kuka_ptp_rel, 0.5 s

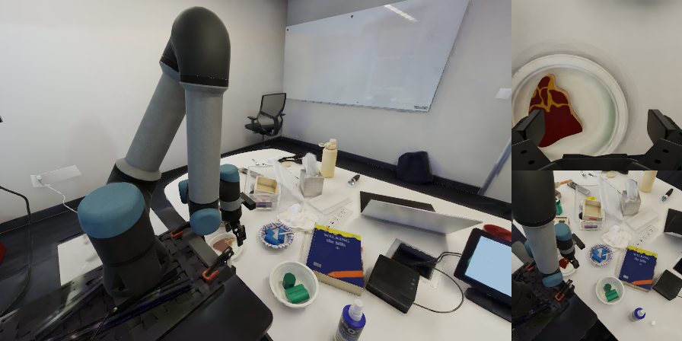R joints -204 -56 154 -188 -90 -14, 316 6 84, 0 0 -100, -17 -99 0, 85. Camera -24 -466 663, 63 63 -45, 70 -71 -2

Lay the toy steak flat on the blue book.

PTP_REL {A1 1.18, A2 0.28, A3 0.70, A4 -1.23, A5 -0.13, A6 0.46}
